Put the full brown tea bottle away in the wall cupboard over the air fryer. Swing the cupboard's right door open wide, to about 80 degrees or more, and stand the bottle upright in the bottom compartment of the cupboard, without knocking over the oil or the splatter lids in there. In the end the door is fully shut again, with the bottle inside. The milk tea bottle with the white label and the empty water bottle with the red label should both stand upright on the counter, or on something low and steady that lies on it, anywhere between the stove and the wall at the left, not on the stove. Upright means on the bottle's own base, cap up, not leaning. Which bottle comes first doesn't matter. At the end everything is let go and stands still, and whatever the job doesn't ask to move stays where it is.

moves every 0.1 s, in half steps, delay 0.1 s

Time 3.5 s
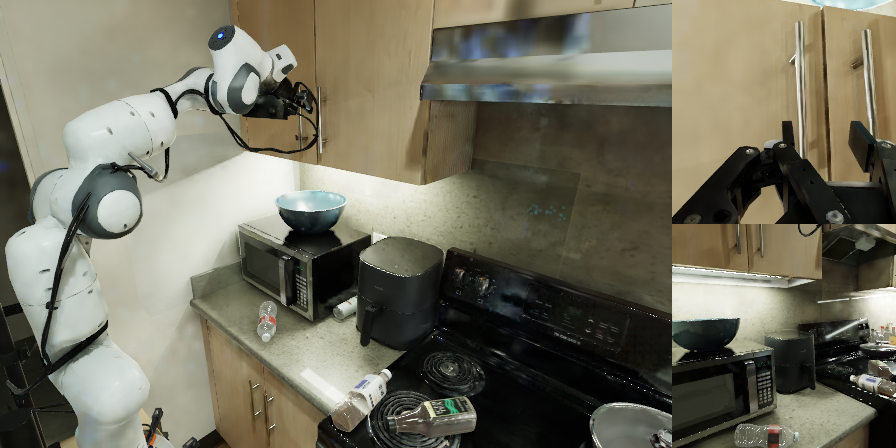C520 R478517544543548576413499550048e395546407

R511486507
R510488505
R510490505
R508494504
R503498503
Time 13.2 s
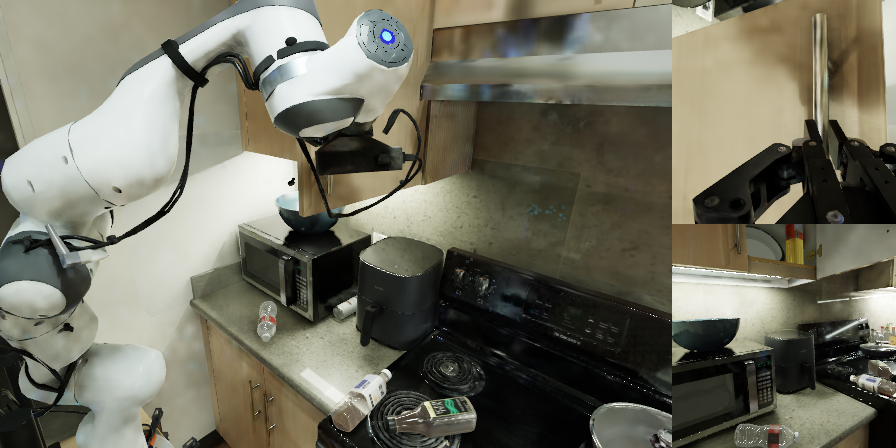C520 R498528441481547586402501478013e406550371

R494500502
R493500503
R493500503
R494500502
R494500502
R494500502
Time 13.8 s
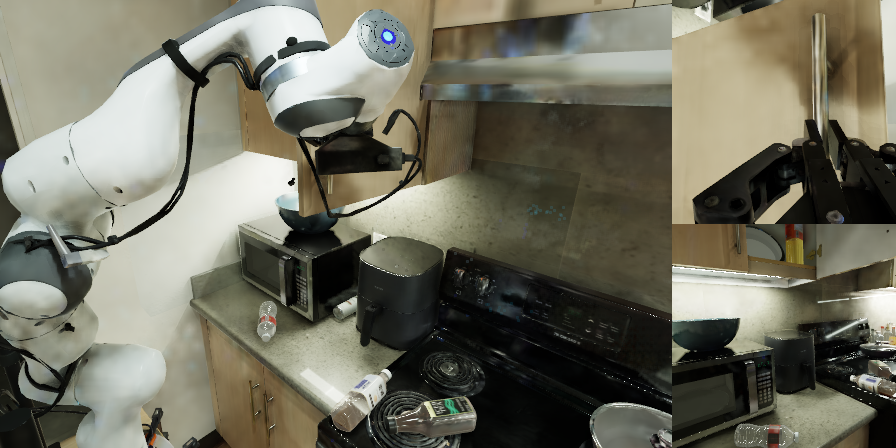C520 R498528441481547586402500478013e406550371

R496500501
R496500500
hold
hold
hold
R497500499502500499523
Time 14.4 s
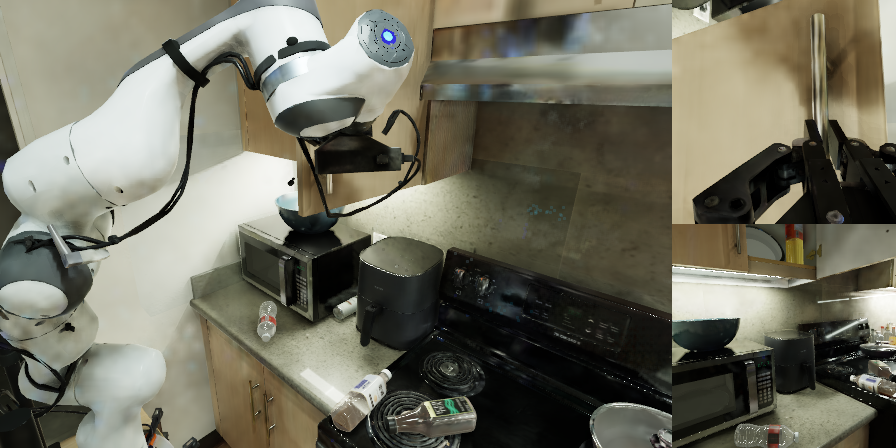C520 R497528441481547586402500478013e406550371

R497500499502500499523
R497500499502500499523
R503506497500500500514
R507510495499502498505
R507510497
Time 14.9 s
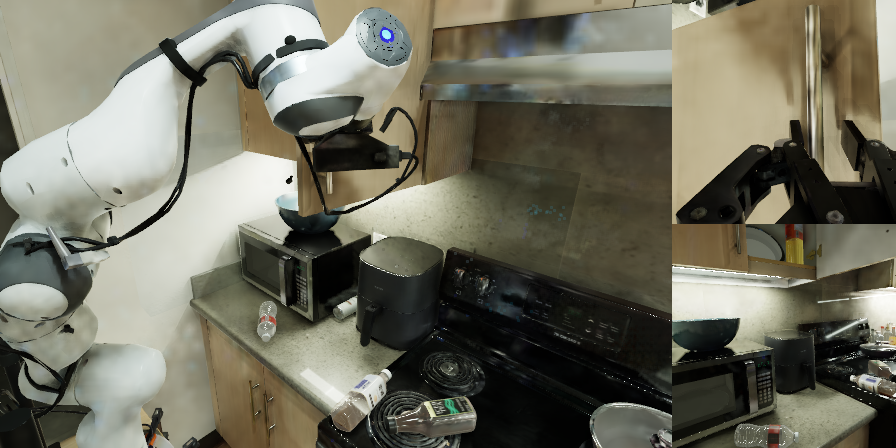C520 R496527442480546586403500477036e406550371

R507512497
R508510499
R507510502
R507506502
R505504502
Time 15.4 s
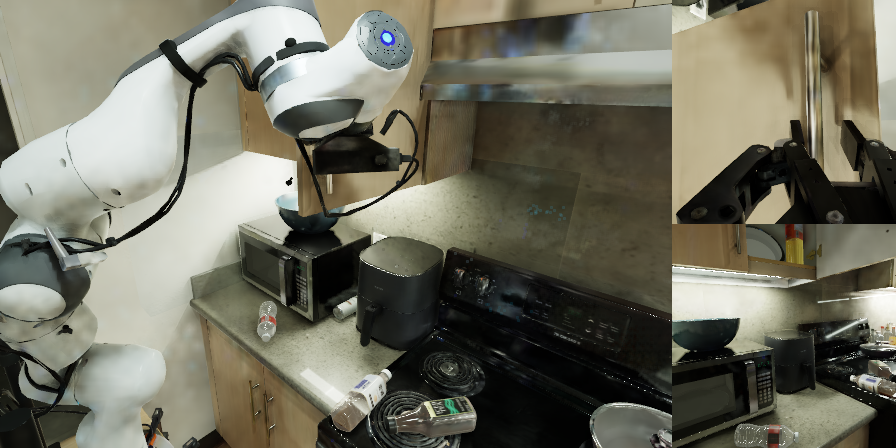C520 R496528441480546586403499477036e406550370

R507502502
R511496490
R516490475497502499500
R531496457496508501540
R543500443493510503540
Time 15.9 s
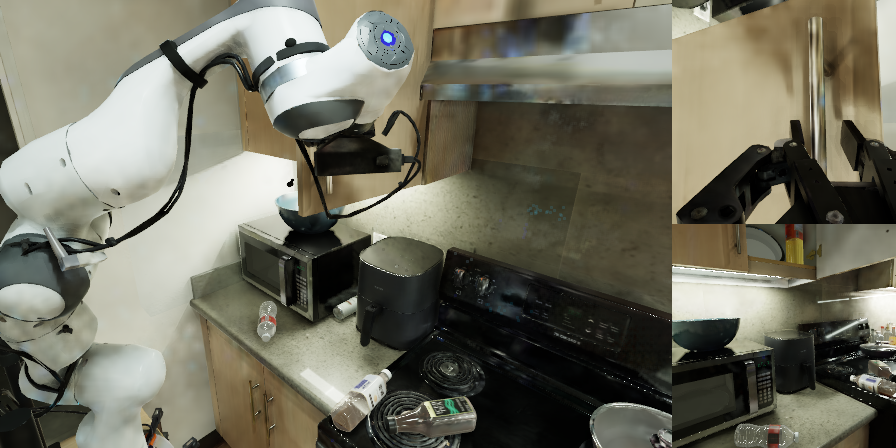C520 R499528439482547587402500480038e407550370

R551520447488514507540
R555534454485516510540
R549536467485514512532
R552544479485516512523
R556548485485520512515
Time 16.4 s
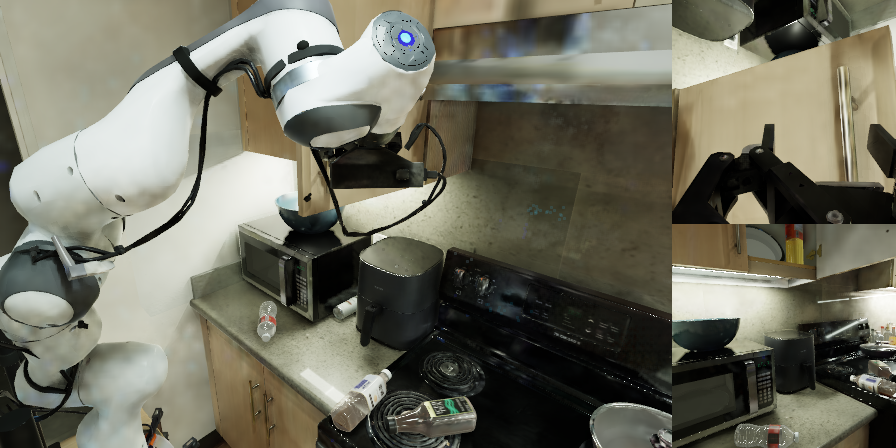C520 R509535430489553584401498489078e411551370

R563554492485522512506
R550542496489518510500
R553548499489520510500
R559554497487522511500
R567564496485524512500
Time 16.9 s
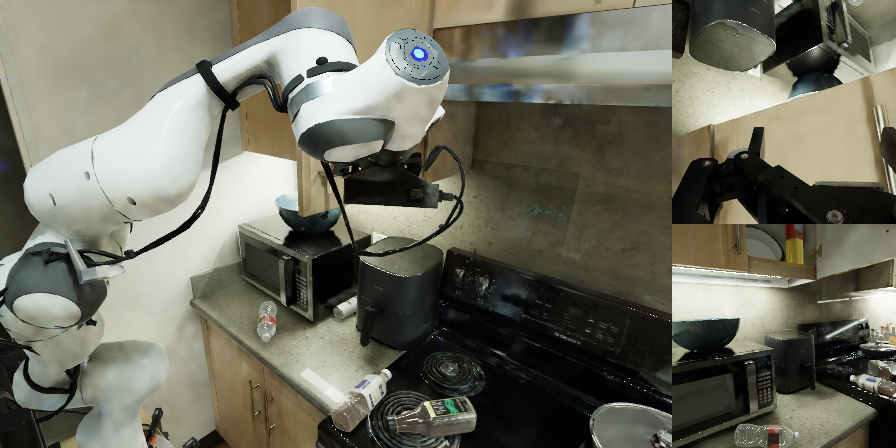C520 R519546427497560580400493501088e413552370

R553550499489520510500
R554552501489520510500
R558556500487522511500
R567566496485524512500
R552552502489520510500
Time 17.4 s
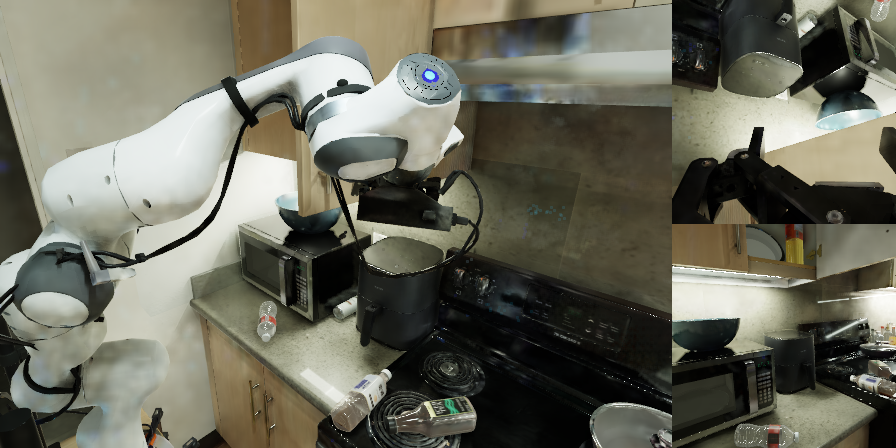C520 R528556425503566575401490513088e415552371

R554552501489520510500
R558556500489522510500
R567564496487526511500
R552552502492520512500
R552554502492520512500
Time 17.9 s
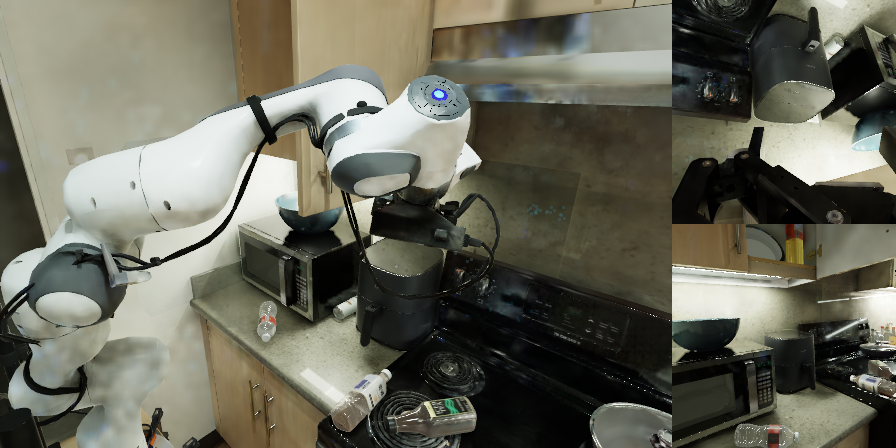C520 R538567423509573568404488526088e418553372

R558560500492522512500
R566568499490526512500
R553556504493520511500
R553560506493522511500
R555564503492524512500
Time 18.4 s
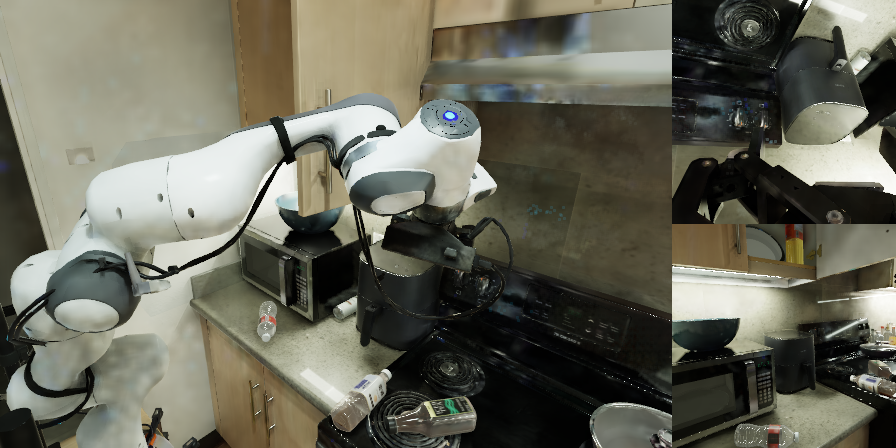C520 R547578422514579560408487538088e422555372

R562574500488528513500
R549560505492522512500
R550564507492524512500
R551570505490526512500
R556580503488530513500
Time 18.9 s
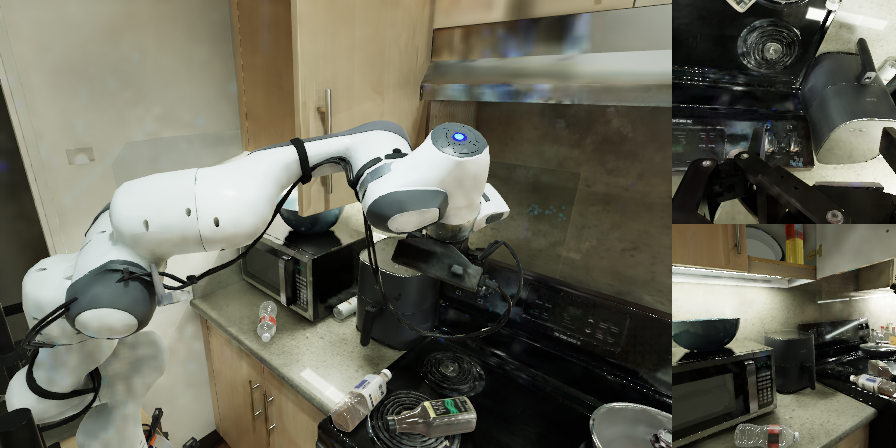C520 R555589420517584552414486550088e427558372

R545564507491524510500
R542570510491524510500
R543576506489528510500
R546588502486532514500
R537570508489526510500
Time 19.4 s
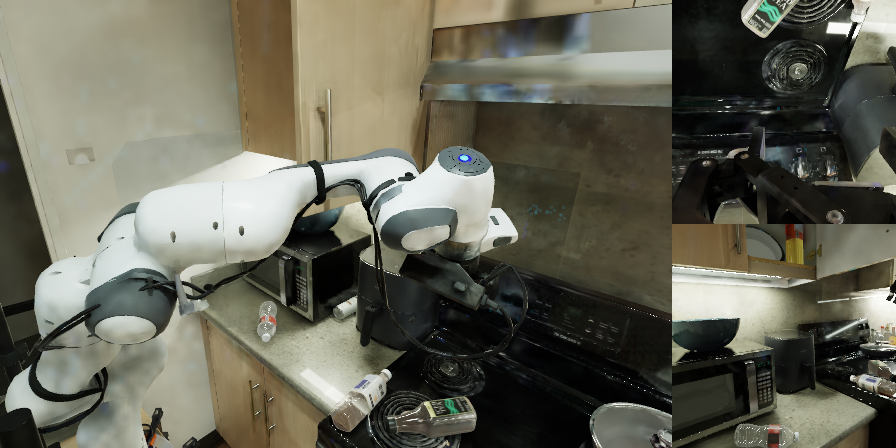C520 R562602419519589542423487562088e432560373

R532574512490526512500
R529580509490530512500
R530590506486534514500
R524600508486536514500
R519606512484536514500
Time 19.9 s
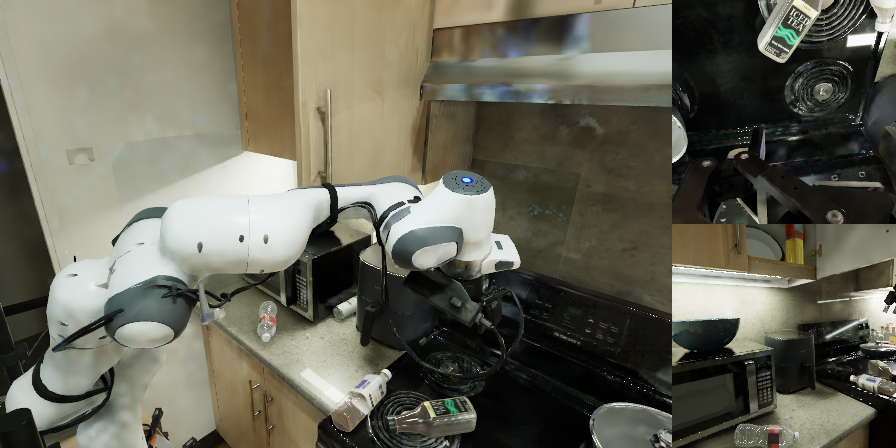C520 R567618418518593530435488575088e436563375

R513604512483536513500
R507604512483538513500
R499602513483538513500
R493602511486538514500
R489602510486538514500
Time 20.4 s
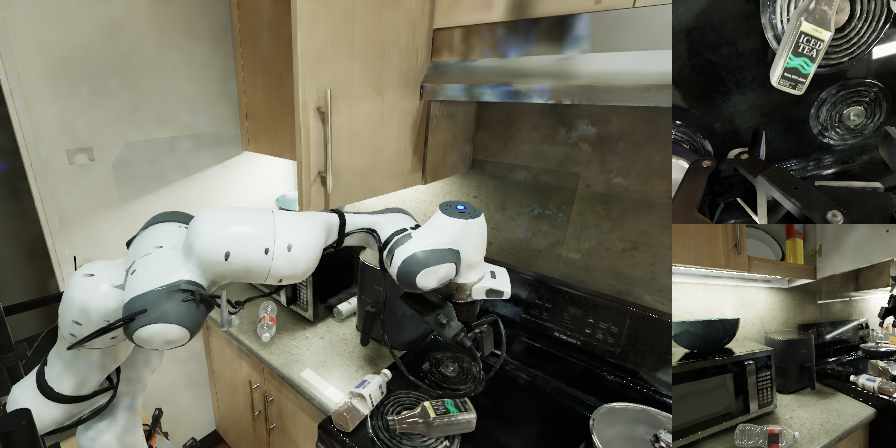C520 R567635420516597519450491586088e440565377

R487602511485538512500
R485602512483538513500
R491576510488530509500
R491568510488528509500
R494560507489526506500
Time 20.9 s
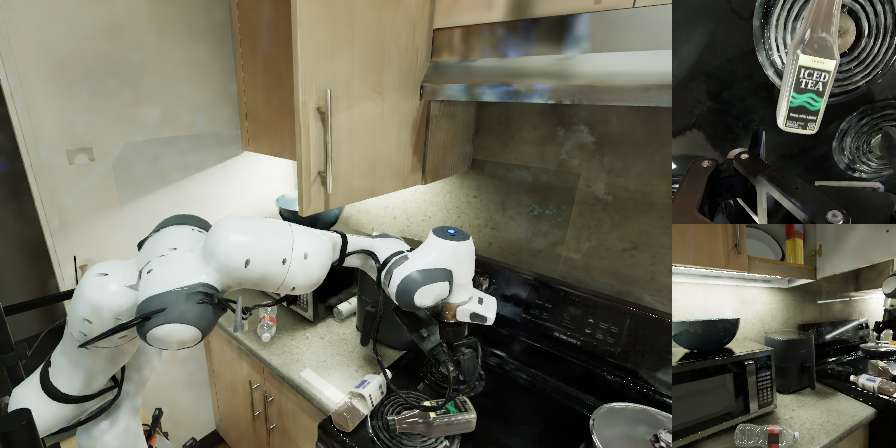C520 R563651421510599509466495594088e443567379

R493558505489526506500
R496556508491522505500
R498548507491520505500
R500542506493518505500
R502536506493516503500
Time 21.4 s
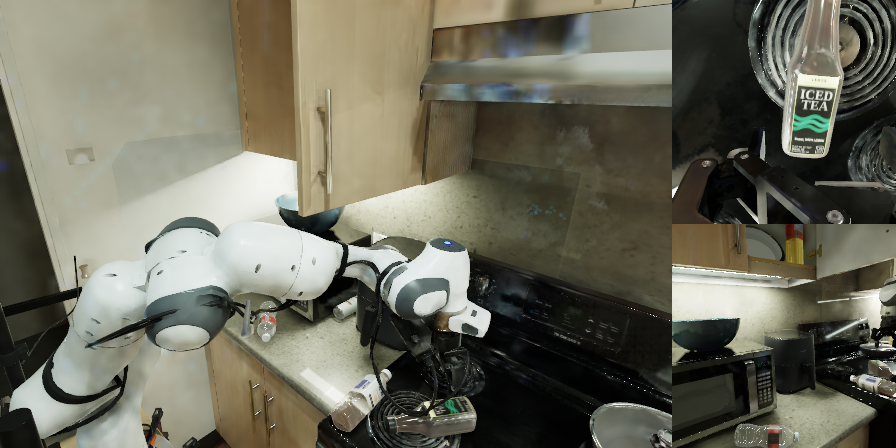C520 R561660422507600503477499597088e445569380

R501532504494516502500
R500530504494514502500
R500530504494514502500
R501530504493514503500
R504524505494512502500
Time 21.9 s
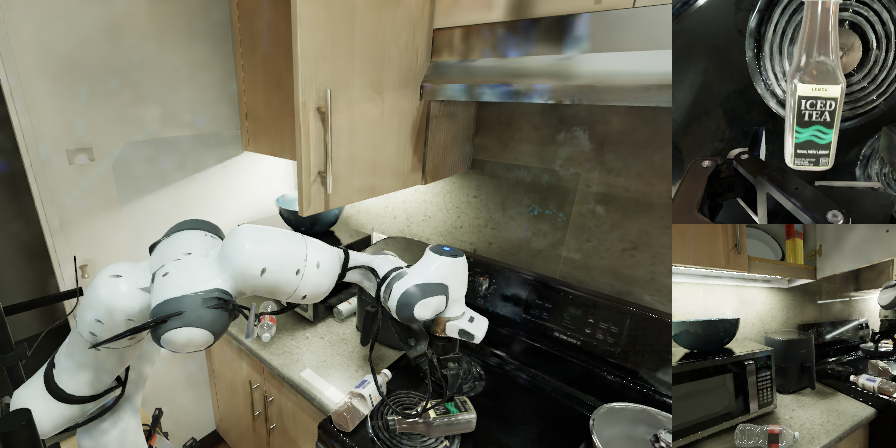C520 R560664422505600501481500598088e446570381

R504520505496510501500
R506514504496508501500
R507512502496508500500
R507510502496508500500
R505510502496508500500
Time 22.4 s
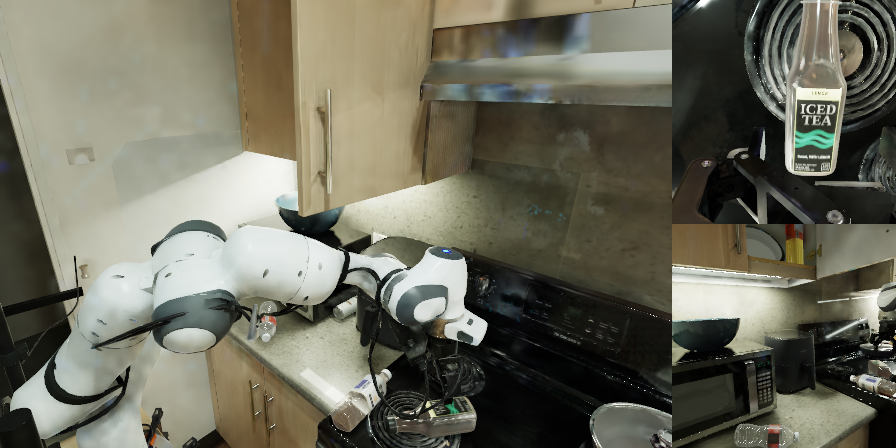C520 R560665422505600500482500598088e447570381

R506508504498506501500
R506504504
R507500502
R506498500
R504500499
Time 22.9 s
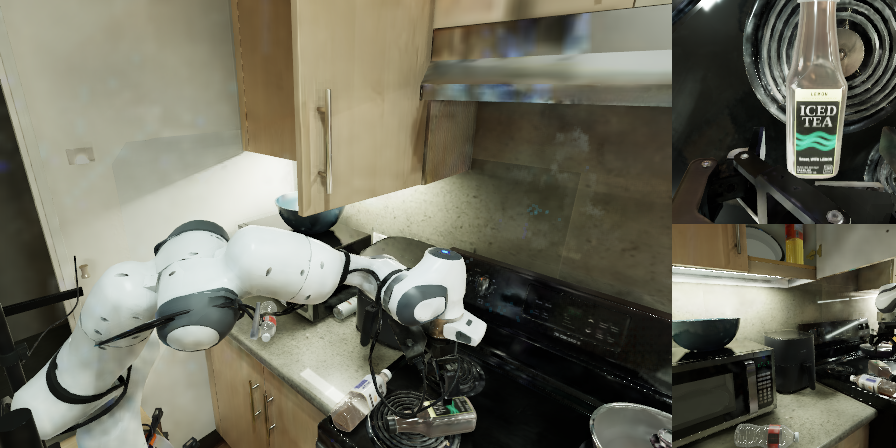C520 R560666423505600499485502599088e447571383

hold
hold
hold
hold
hold
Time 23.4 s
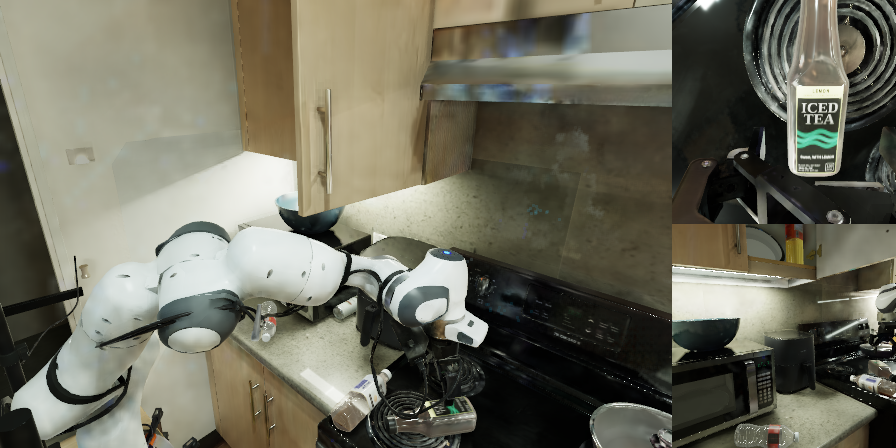C520 R561667422505600499485501599088e448572382

hold
R499514503499500498500
R502532506499498496500
R505560509500498494500
R507586512501498491500
R503574509502498493500
R503580507502500493500
R504580505501500491500
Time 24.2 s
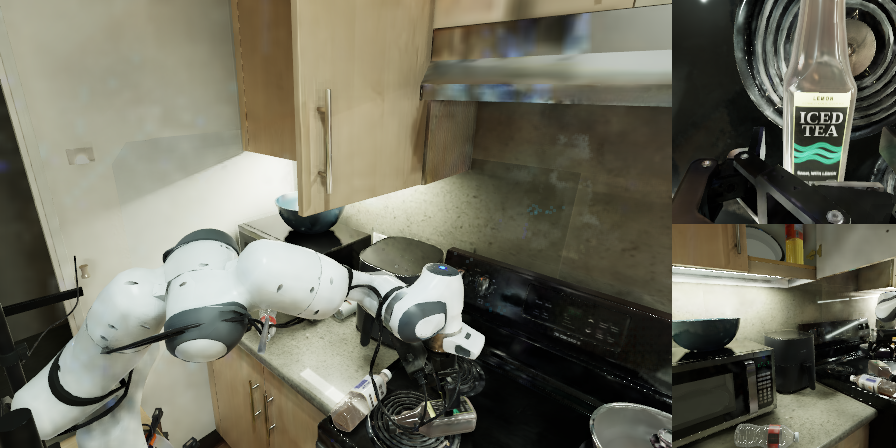C520 R562678424507600499483502599088e451576381

R504570505501500491500
R502570506502500493500
R504568505
R503554503
R503542501
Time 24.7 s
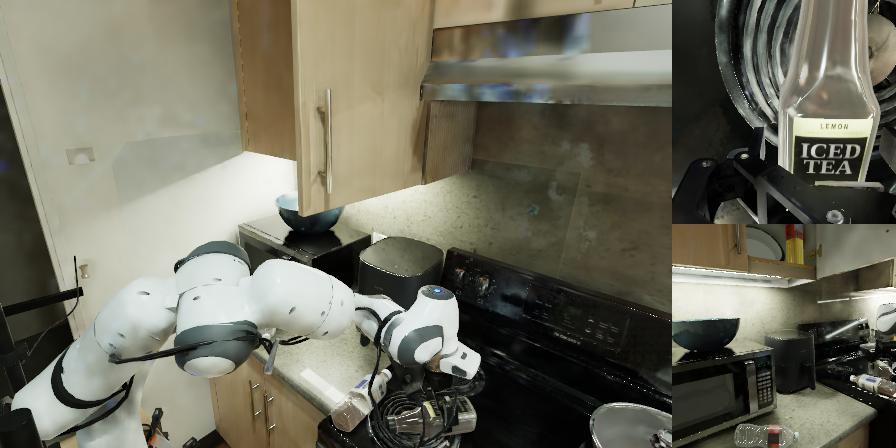C520 R563690425510600500483502598088e454580380

R503524501
R504510500
R504502499
R504500499
R504500499
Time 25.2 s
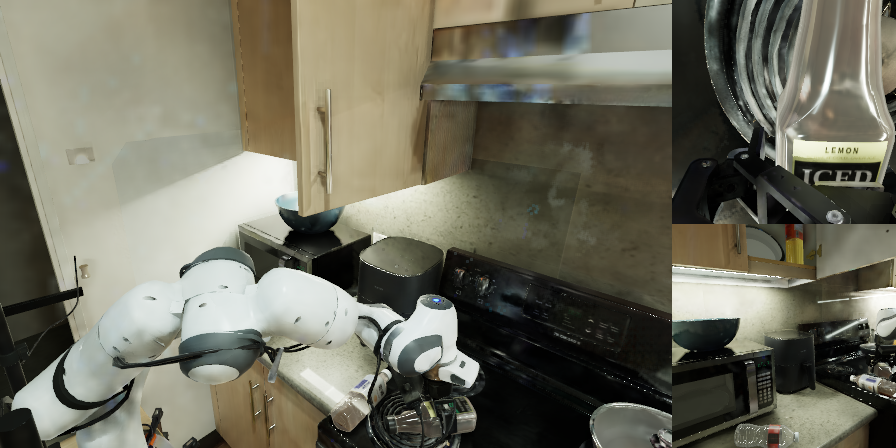C520 R563694425510600500483501598088e456582380

R504502499
R502502499499500496460
R500502500499500498460
R497502499499500498460
R496500500500500500460
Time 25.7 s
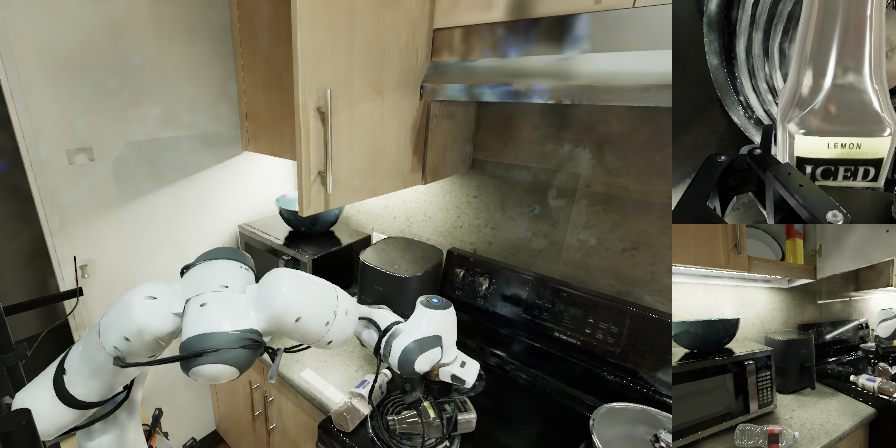C520 R564695425512599500483502599071e456583380

R496500500500500500460
R496500500500500500460
R496500500500500500460
R496500500500500500460
R496500500
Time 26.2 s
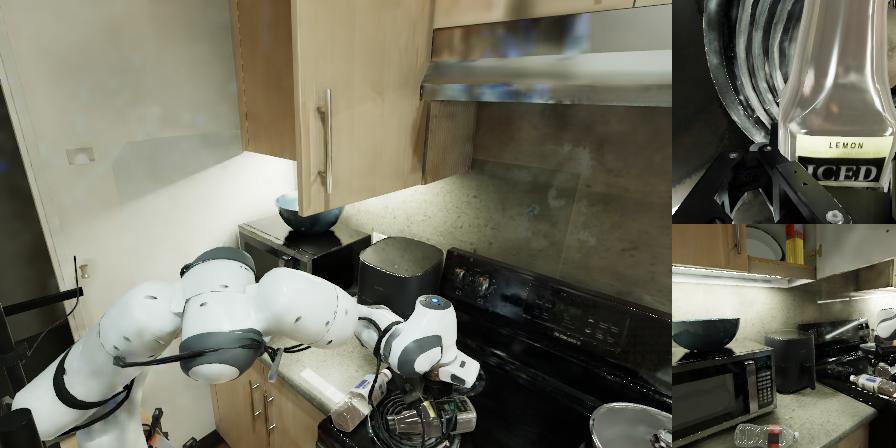C520 R564695425512599500483502599065e456582380

R496500500
R496500500
R496500500
R494484500
R494468500
R482442504505506502490
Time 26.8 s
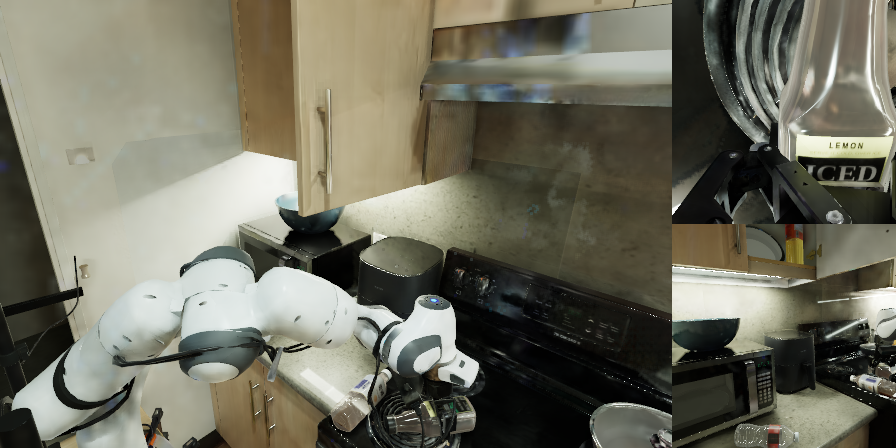C520 R564694425512599500483502599064e455582380

R474414510510510503490
R448388521518518504490
R425372528524524506490
R409382532524526506490
R402398530524526506490
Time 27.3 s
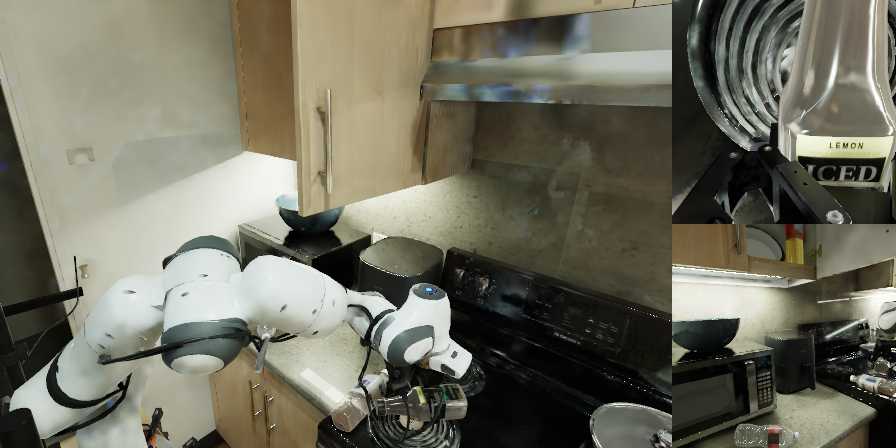C520 R555683430509599510494491599064e448574377

R405416531523524504490
R432436523518518502490
R436440524517518500490
R438438527520522501490
R430430537523524500490
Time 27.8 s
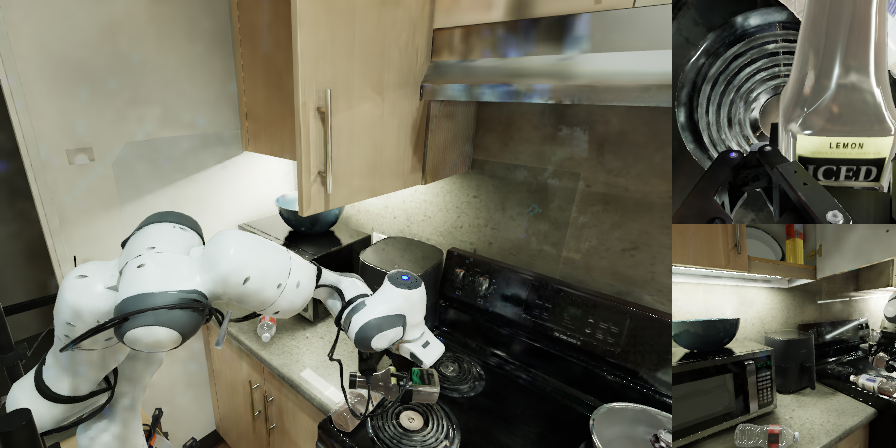C520 R541675434507598519506480598064e437564375

R448436526517518500490
R445434525516520498490
R445434529519522499490
R437428536523524500490
R455438527516518498490
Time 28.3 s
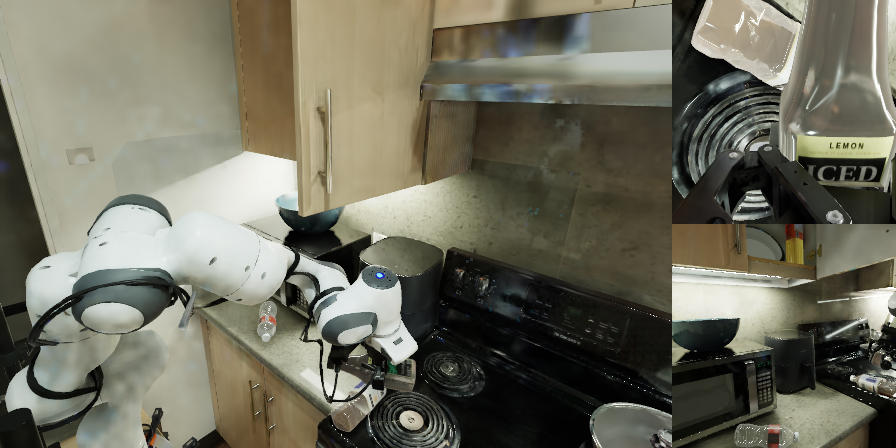C520 R527669440507595531520468593064e426556374

R455438527516518498490
R452436533518520497490
R446428544523524498490
R465434537520518497490
R463430539523518498490
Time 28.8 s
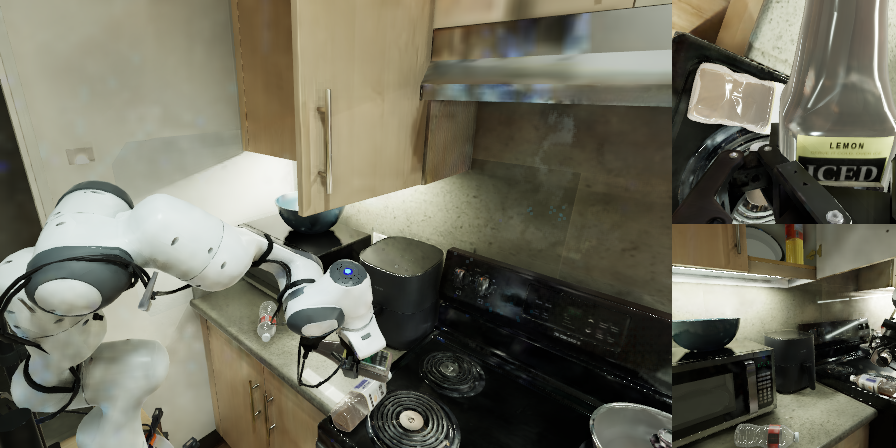C520 R514663444509592537532462587064e413551374

R462420546527520498490
R452406554533524498490
R466408551533518496490
R449390559540522498490
R433374567545528500490
